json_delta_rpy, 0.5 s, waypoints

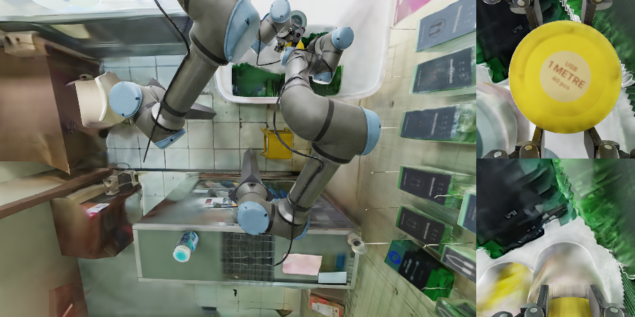R 677 -5 171, -6 21 -97, -96 -28 0, 41. L 645 99 163, 13 -22 -97, -96 -27 -7, 40. Camera 242 -41 1257, -18 -10 -98, 70 -71 -6

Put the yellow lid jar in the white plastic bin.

{"right": {"position": {"x": -0.4, "y": 3.6, "z": -5.1}, "rotation": {"roll": 0.4, "pitch": 0.3, "yaw": -0.1}}, "left": {"position": {"x": 0.5, "y": -4.1, "z": -3.8}, "rotation": {"roll": -0.7, "pitch": 0.0, "yaw": -0.2}, "grip": 0.45}}
